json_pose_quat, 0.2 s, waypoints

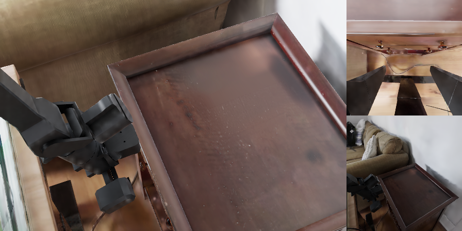R 259 29 242, 38 2 -93, 4 -100 0, 79. Camera 236 -339 1013, 18 50 -85, 94 -34 0
{"arm": {"position": [0.259, 0.029, 0.242], "rotation": [0.006, -0.981, -0.019, -0.193], "gripper": 0.079}}

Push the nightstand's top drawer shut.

{"done": true}
